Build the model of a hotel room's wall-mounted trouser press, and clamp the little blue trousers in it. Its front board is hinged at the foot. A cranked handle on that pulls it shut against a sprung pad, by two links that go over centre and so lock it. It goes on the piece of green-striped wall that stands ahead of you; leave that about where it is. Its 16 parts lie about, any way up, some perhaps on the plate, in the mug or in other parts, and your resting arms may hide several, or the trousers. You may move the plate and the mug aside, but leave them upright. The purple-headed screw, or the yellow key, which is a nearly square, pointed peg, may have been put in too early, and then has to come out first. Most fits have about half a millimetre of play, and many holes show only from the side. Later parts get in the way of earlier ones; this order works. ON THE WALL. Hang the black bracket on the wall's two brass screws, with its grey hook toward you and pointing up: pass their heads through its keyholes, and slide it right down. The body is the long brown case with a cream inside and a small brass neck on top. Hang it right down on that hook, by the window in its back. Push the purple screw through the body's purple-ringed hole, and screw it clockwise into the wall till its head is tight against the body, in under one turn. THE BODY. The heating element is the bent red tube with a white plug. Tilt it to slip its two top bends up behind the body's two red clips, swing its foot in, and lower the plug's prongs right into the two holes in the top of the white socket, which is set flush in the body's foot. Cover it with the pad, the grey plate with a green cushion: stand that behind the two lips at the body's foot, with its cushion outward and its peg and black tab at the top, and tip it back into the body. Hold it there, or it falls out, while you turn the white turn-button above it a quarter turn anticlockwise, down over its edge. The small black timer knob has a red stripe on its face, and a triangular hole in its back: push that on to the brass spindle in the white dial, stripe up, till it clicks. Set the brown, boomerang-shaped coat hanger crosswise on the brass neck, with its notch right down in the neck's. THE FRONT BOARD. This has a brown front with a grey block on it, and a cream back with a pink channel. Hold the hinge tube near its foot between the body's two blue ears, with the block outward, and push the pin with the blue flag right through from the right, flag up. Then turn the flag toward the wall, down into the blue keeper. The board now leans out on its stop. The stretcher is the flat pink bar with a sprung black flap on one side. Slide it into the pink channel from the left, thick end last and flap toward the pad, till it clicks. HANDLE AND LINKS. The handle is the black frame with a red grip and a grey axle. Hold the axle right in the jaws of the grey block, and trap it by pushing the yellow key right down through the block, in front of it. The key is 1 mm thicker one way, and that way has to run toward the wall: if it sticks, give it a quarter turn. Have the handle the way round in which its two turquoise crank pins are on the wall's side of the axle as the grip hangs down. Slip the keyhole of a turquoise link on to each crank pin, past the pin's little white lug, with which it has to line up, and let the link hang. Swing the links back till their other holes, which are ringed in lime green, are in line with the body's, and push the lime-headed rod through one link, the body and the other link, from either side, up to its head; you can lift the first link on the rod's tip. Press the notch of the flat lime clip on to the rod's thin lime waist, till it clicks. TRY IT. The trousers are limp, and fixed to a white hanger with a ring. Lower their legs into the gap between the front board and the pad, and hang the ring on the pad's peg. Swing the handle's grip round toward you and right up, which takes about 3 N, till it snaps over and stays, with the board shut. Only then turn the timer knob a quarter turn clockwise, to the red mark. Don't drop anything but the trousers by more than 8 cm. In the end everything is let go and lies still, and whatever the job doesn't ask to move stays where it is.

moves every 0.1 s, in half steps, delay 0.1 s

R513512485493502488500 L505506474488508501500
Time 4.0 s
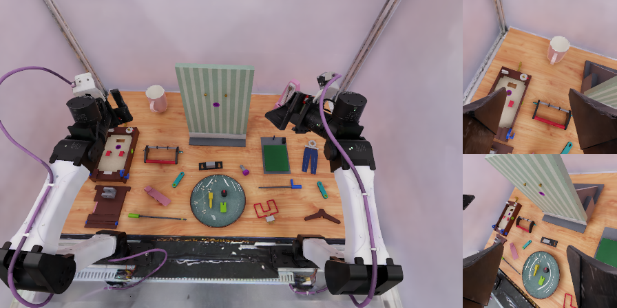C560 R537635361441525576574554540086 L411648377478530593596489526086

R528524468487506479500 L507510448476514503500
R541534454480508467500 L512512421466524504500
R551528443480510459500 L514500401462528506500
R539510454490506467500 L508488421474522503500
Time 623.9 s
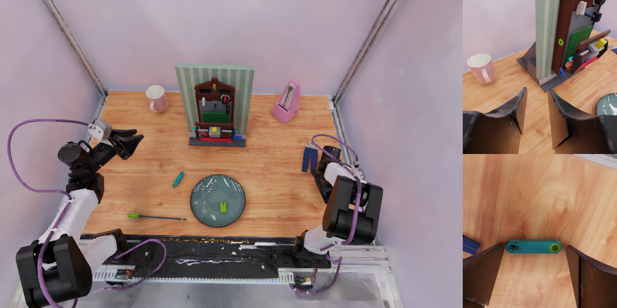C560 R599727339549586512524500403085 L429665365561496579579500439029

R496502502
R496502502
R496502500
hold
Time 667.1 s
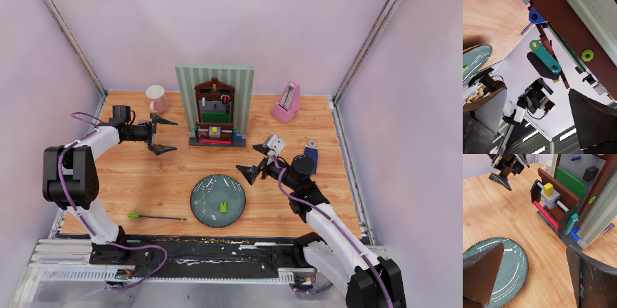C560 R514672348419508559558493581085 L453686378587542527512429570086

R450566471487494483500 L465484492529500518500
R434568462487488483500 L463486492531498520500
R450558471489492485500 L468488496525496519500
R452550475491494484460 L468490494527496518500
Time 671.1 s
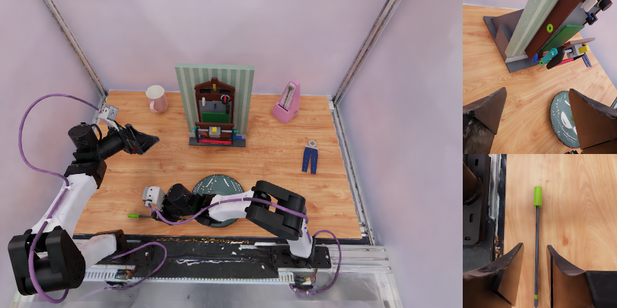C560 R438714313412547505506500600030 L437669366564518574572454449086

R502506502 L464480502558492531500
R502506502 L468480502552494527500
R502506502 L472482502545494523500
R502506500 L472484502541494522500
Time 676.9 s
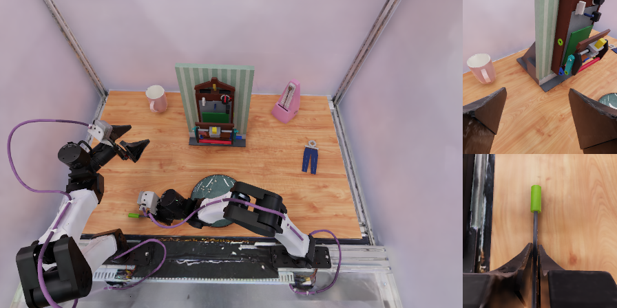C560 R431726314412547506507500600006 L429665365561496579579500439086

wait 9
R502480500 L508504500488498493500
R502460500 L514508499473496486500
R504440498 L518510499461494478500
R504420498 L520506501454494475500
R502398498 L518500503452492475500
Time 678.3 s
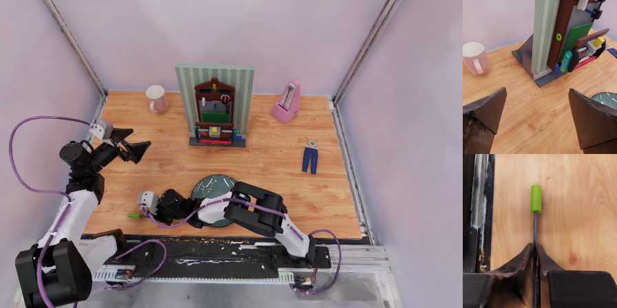C560 R432726314413549506507500600006 L430667364560502580580489440086

R496378500 L516500503452490473500
R495362510504500508495 L516504501450490473500
R495352520507500510495 L514504499450490471500
R508352536511500511495 L514504499452490475500
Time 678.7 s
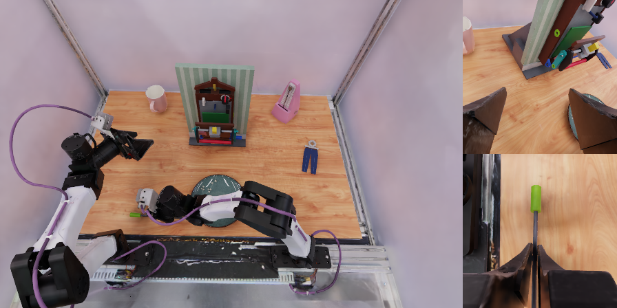C560 R434718313415552505507501600006 L432668364558513580579467448086

R521356545515498511495 L514502501457492476500
R531370550517498509495 L514506501461494478500
R539384556521496509495 L512506501463494478500
R545396556523494509495 L512504501463494480500
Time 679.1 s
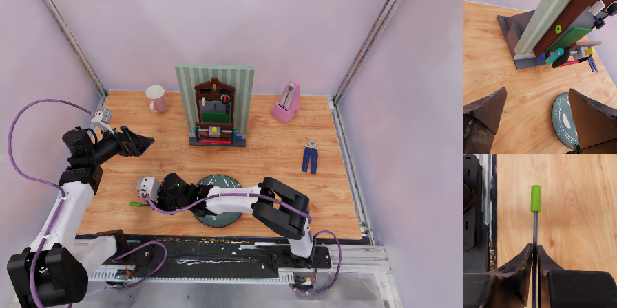C560 R438706320414551509509498600006 L433669363556523579577450460086

R549404557523492509495 L512498503465496482500
R557420559524492507495 L514496503467496482500
R565438558524490505495 L514498503467496480500
R569452552524490503495 L514500501467496480500
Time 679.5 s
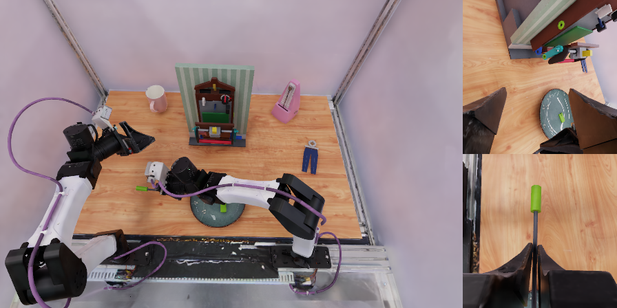C560 R445697330413548513510490599006 L434670363556531577573438472086

R569458552524488503495 L514498501467496480500
R567458552524488505495 L516496501467496482500
R563454552526488505495 L516494501469496482500
R563454552526488507495 L516496501467496482500
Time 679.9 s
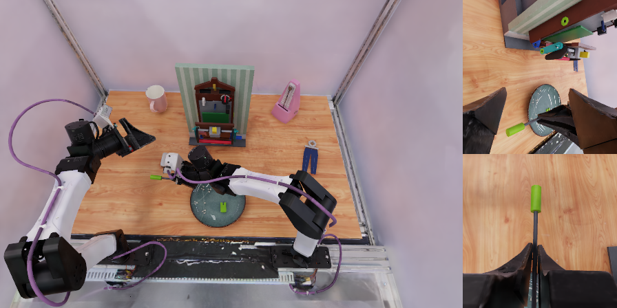C560 R456696341414548517509483598006 L435671362557538573568428485086

R563452552526488507495 L514498501467496480500
R563452550526488507495 L514498501467496482500
R561448553528488506495 L516498499467498480500
R561446553528486506495 L516494499467498480500
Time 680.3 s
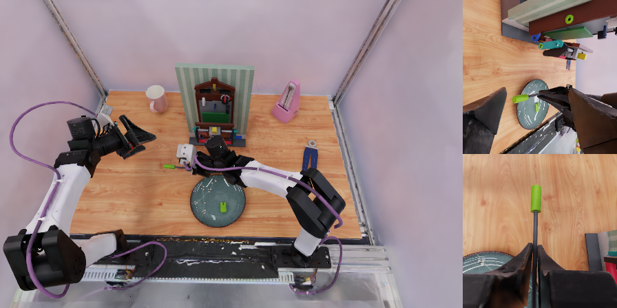C560 R466696351414547520509475596006 L435672362558545568562421499086

R557446547528486504495 L516494499469498480500
R555444543526486505495 L518494497463498476500
R552442539524486505495 L520494495458498472500
R533444520520486505495 L522494495454498471500
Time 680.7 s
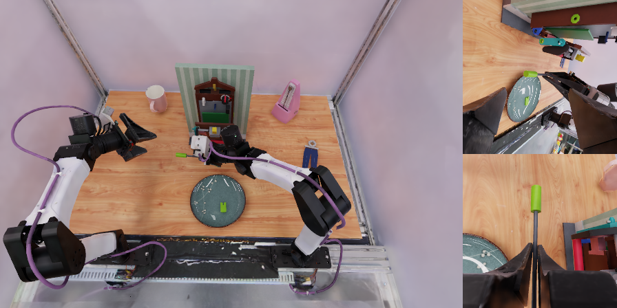C560 R476694361414545524508466594006 L436673362559551562555418515086

R514446505516488505495 L524496493452496469500
R498446492514488505495 L526496491452496469460
R491446486512490505495 L527496490452496467460
R491444488510490507495 L529496490452498467460
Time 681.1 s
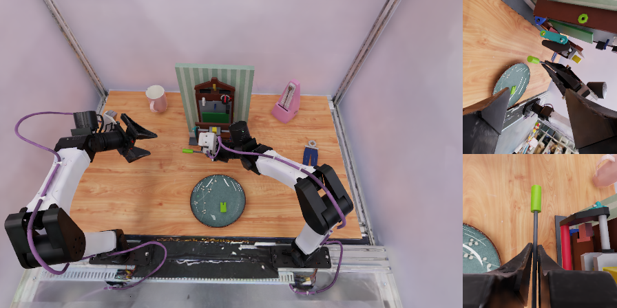C560 R481693365414545524507463593006 L438674362563556553544417535062

R491446488510492507495 L534496492450498467484
R491450490508492508495 L534496492450498467488
R492462494506494506495 L534496492450496467500
R492480498 L536496492450496465500
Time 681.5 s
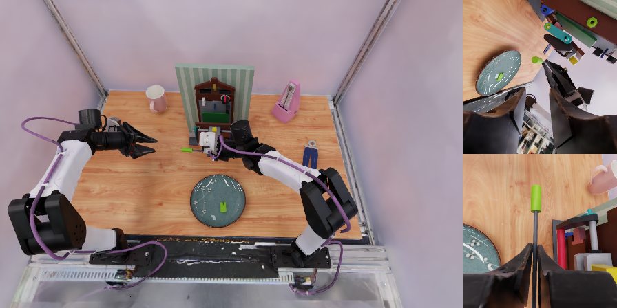C560 R480688363412542523505460591006 L439676361568559543532423555032

R494494502 L540496492450496465500
R496502500 L544496493450496465500
R498506500 L546498495450496465500
R498506500 L554500499450496465500
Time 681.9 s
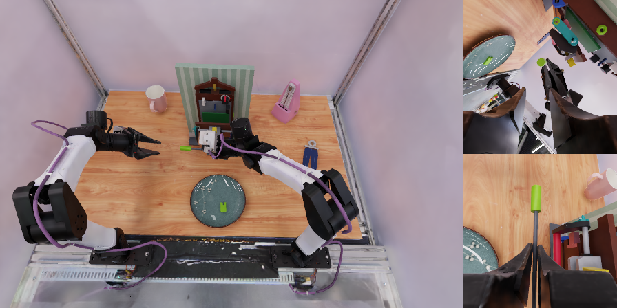C560 R480686363411540522504459591006 L443679360574559532520435573032

R500506502 L556504501452496467500
R500506504 L548502501462498472500
R500506504 L542502502473498476500
R500506502 L536504502479500481500
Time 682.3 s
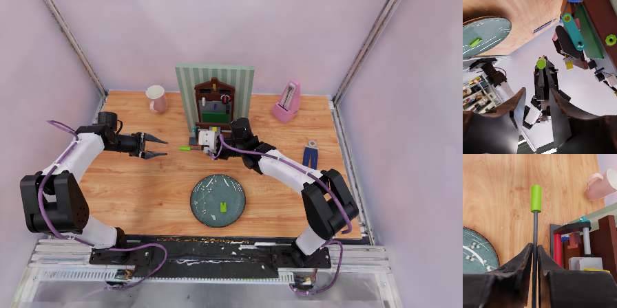C560 R480686363411540522504459591006 L449680361580556523511449585032

R500506504 L536506502483500483500
R500506502 L534508502485502485500
R500504504 L532508500485502485500
R500504502 L530508500487502487500
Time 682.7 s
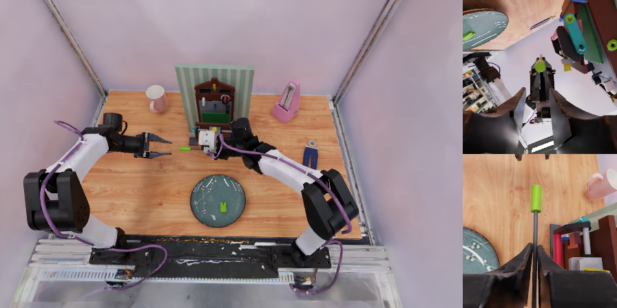C560 R480686363411540522504459591006 L452681361582554522507454588032

R500504502 L530508500487502487500
L528508498487504489500
L522504499489504489500
L518502497491504490500
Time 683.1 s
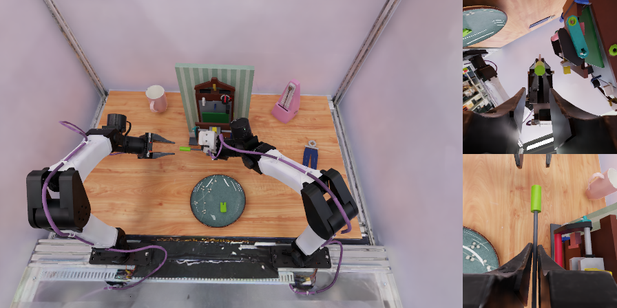C560 R479686363411541522504459591006 L454683362582553521505457590032

L516500497493504490500
L516500495495506490500
L516500493495506490500
L514500493496506492500
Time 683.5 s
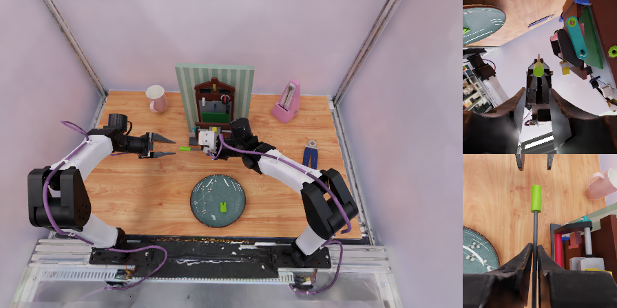C560 R479686363411541522504459591006 L455683362583551520505457590032

L508500496496502496500
hold
hold
hold
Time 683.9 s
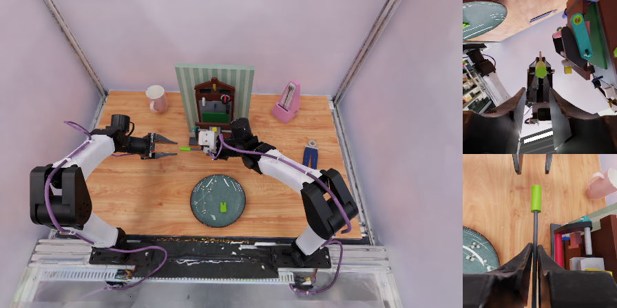C560 R479686363411541522504459591006 L456683362585550518505459591032

hold
L512508505
L523516509
L529522512
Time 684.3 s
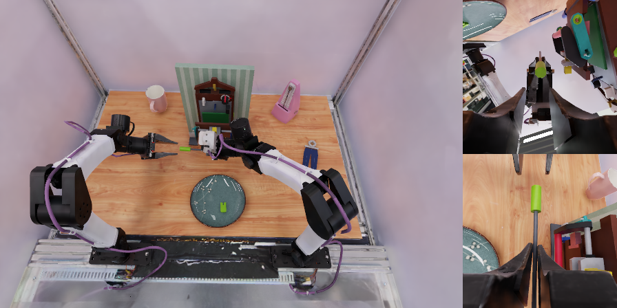C560 R479686363411541522504459591006 L457683362585549517505459591032

L525524517
L515520519
L511516519504496504500
L511516515504496504500
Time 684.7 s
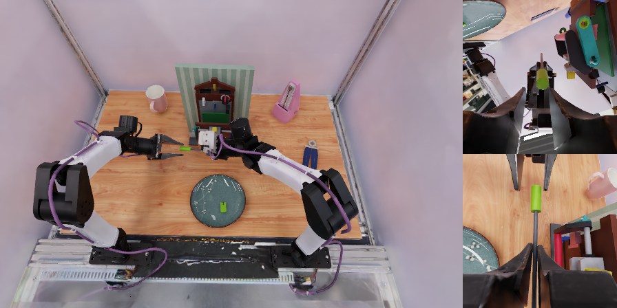C560 R480686363411541522504459591006 L461685362586548516506460591032

L513518515502496504500
L513520513502496506500
L509520516502496506500
L503518514502494506500
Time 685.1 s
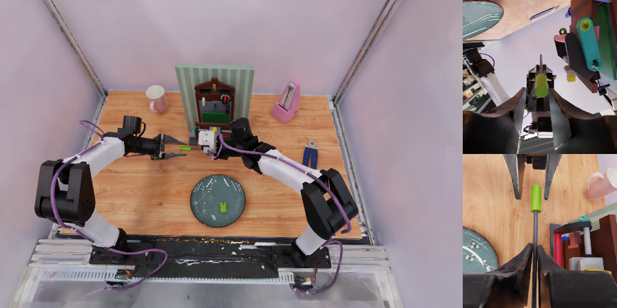C560 R479686363411541522504459591006 L464686363587547515506459591032

L499514512502494506500
L497514510502494508500
L497510510502496508500
L497510510502496508500
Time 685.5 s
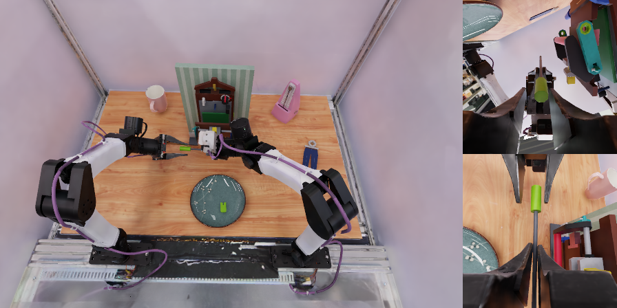C560 R479686363411541522504459591006 L465687363587547516505460591032

L497510510502496508500
L496508508502496506500
L496506506
L498502504
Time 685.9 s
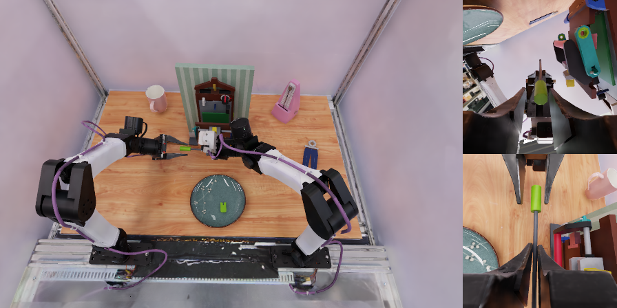C560 R479686363411541522504459591006 L464688364585549517505459591032

hold
hold
hold
hold
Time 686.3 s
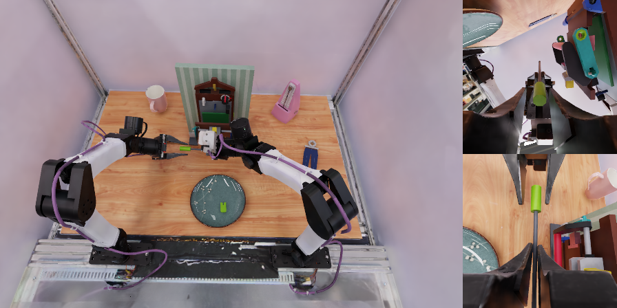C560 R479686363411541522504459591006 L464688364585550518505459591032

L500498500500500500468
L500500500500500500468
L500500500500500500479
L500500498500502500486
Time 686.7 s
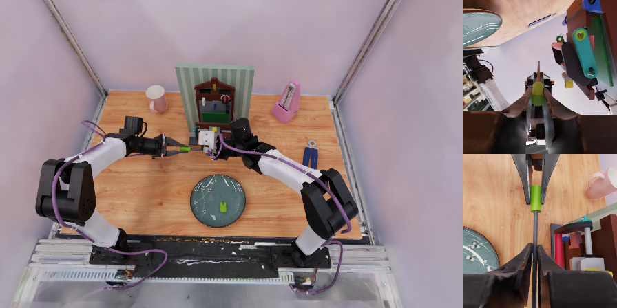C560 R479686363411541522504459591006 L464688364585550518505459591015

L500500498500502500486
L500500498500502500486
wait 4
R500500502500502500515
R500500500500500500515
R500500500500500500513
R500502498 L500494502
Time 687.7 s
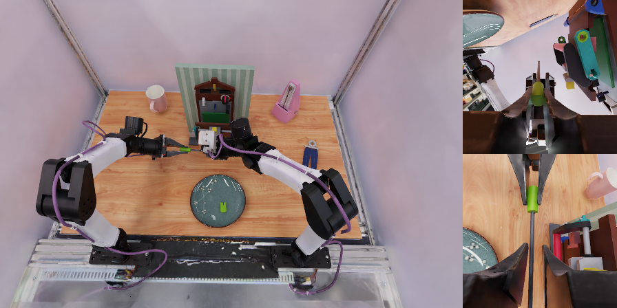C560 R479686364411540523505459591019 L464689364585550517506459591015

R500504496 L500492504
R500504496 L500492504
R500504496 L502494502
R500504496 L502494502
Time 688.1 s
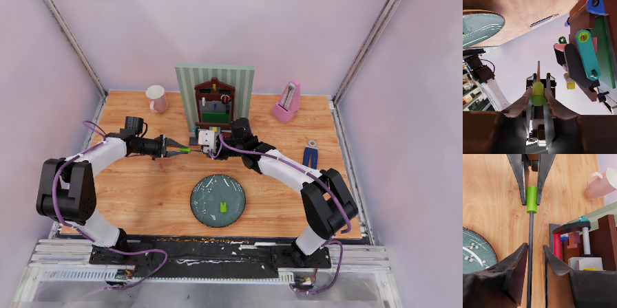C560 R479686364411540523505459591019 L464689364585550517506459591015

R500504496 L502494502
R500504496 L500494502
R500504496 L500494504
R500504498 L500494504
R500504498 L500494502
R500504498 L500496502
R500502498
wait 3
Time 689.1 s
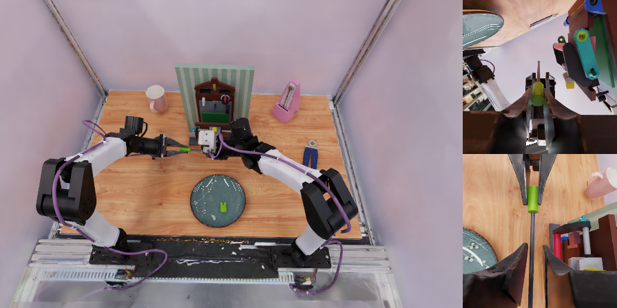C560 R479686364411540523505459591019 L464689364585550517506459591015

hold
hold
hold
hold
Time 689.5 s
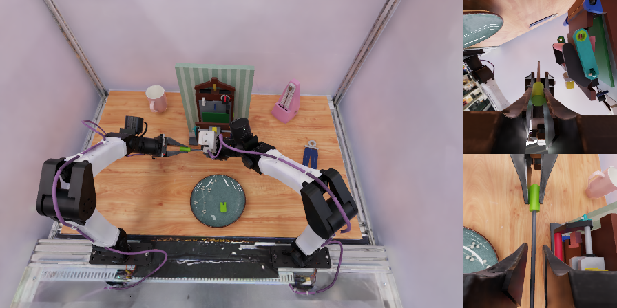C560 R480687363412541523505460591019 L464688364585550517506459591015

hold
R520488495 L481504515510500497490
R539480490 L460510532520502497490
R553474487 L436522540524504497490
R563466484 L416534545522506501490
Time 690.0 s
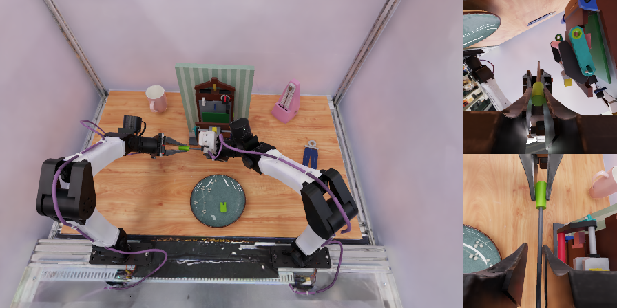C560 R480686363411541521503460592019 L462688366586548519505455589015

R563474478 L418540537518506503490
R531474476500506506500 L419538519512510505490
R503470478501512512500 L422538502506512506490
R489468483501514516500 L434536496502512506490
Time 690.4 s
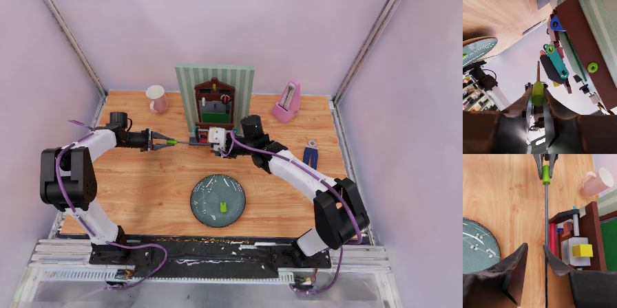C560 R487681362411539523505459591019 L449691374585546524505446584015

R477468477501524520500 L427536492500510506490
R472470474501534522500 L425536488498510506490
R478476473499538520500 L431532488496510504490
R493478482497540522500 L423528492500510504490
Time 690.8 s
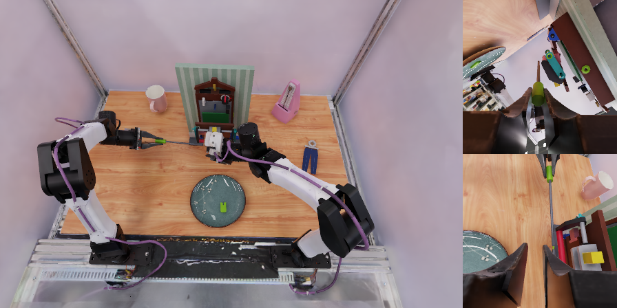C560 R482679356410534527513462592019 L438694377584549525509443581015

R510480495495544524500 L421524492504510502490
R520486501493542526500 L423520492506510502490
R524490503492544531500 L422516500514508497490
R529490508494544534500 L424510506520506493490
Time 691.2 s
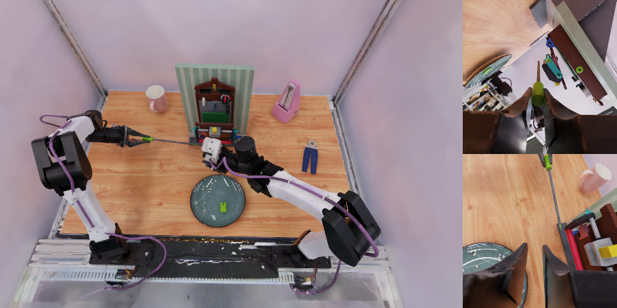C560 R481681351412530537528469591019 L425696381583550527512438577015

R527486512496538530500 L444506505520506491490
R529486520498542534500 L481508513513502481490
R529484524498544538500 L515512517507498474490
R533492524500550542500 L525512515501498476490
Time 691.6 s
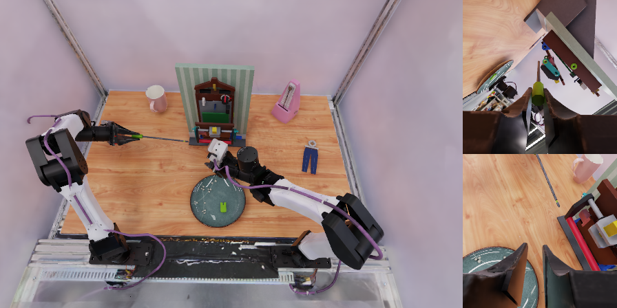C560 R484684351416524549544478587019 L415696384583545532511429569015

R534498526501552544500 L520514507497498482490
R530494530505552544500 L514516497493500486490
R528496532504550540500 L510518491491500488490
R528494528506546536500 L509520487489500491490
